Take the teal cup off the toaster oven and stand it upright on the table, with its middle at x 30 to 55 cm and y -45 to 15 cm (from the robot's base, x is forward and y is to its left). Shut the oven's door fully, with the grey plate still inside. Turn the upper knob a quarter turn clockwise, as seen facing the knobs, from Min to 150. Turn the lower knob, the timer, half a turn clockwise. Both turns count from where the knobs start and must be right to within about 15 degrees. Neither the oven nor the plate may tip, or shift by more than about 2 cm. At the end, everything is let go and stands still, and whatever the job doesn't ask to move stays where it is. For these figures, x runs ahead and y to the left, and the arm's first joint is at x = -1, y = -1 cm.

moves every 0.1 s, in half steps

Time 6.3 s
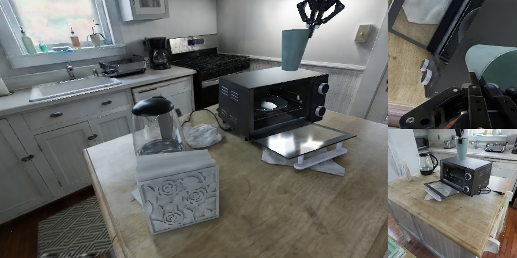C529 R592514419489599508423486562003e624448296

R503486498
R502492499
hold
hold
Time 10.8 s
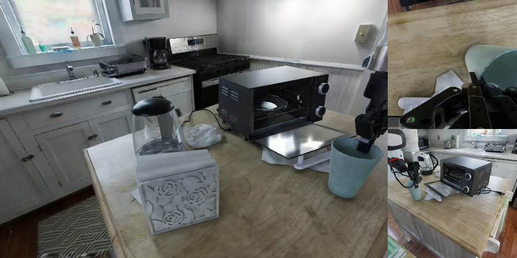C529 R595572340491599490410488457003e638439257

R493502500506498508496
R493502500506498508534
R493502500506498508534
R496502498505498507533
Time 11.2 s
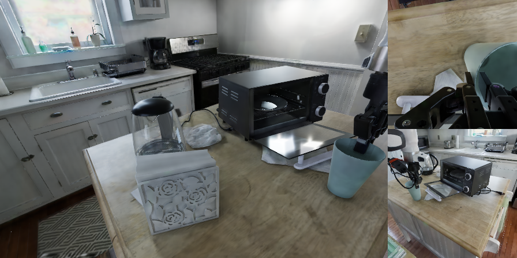C529 R594573341489599492411487456019e639439257

R499500496503498505523
R500498497502498503514
R500496497
R499494498
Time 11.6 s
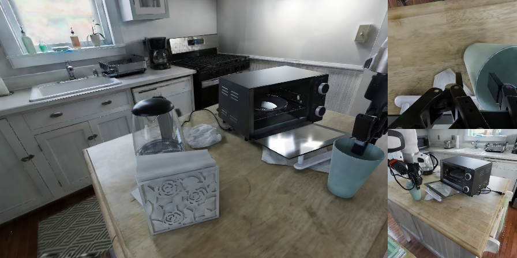C529 R594573341488599493412486455038e639440257

R499494498
hold
hold
hold
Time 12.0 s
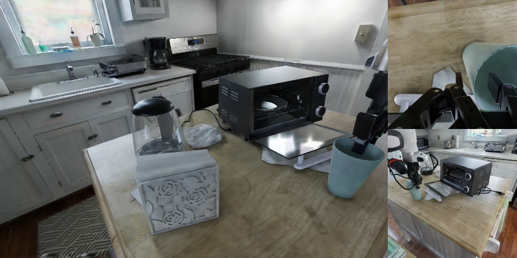C529 R594573341487599493412486455038e640440256

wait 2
R503482500
R507462503
R523426516496508505500
R541394527492514510500
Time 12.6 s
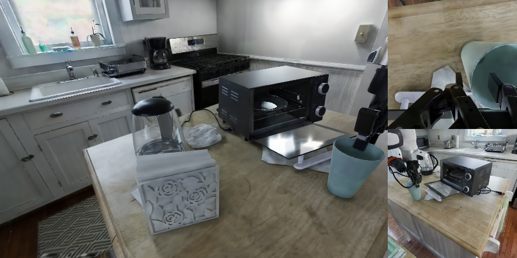C529 R594568341486599493412484456038e642440254

R581410560487536526500
R613440584481554543500
R632492598476566553490
R641534604471570557490
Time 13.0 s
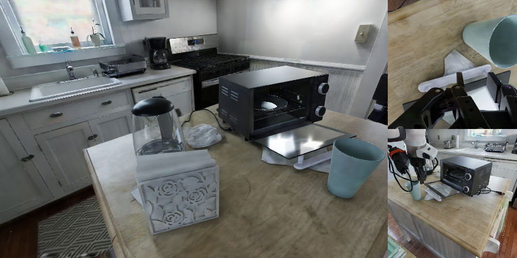C529 R607559351460591494410459483032e647441253

R636568607470572555480
R633592612469570553488
R624600611467564547480
R622604607469558543490
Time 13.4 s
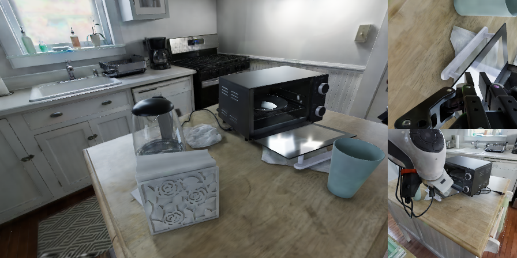C529 R624566364430571505431431521010e643441274

R601606595474546533485
R582606579477536526495
R549608556481524518495
R525606539483518514500
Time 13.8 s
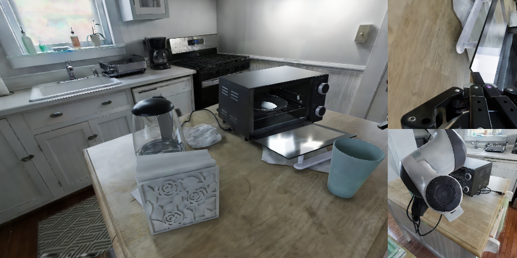C529 R634578374422561516449424540000e636449300

R497602527486510512500
R481596518490508510500
R464574515490504507500
R453554516492500503500
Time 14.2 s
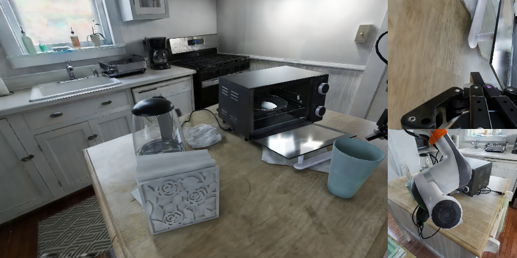C529 R630589376420558518455423545000e633456310

R445532516494498502500
R442522519
R441516517494502499500
R441512517493504497500
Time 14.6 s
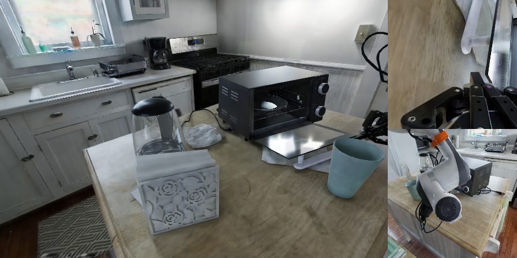C529 R623590379419556518456422544000e631457311

R448472517495516503500
R451430517496526512500
R456390528499540520500
R462362539503550525500
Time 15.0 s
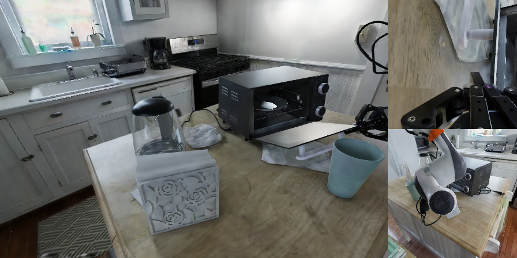C529 R618583385420552529465420548000e631453306

R459356556507558527500
R453362569508560526500
R448384583508560526500
R445402595510558525500
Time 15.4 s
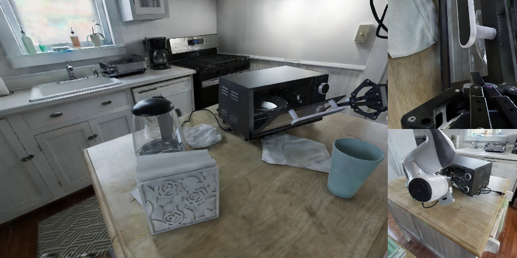C529 R612564398427538557490412547000e633446293

R447430598511554522500
R451456601510548518500
R462482585507536510500
R471500577505526504500
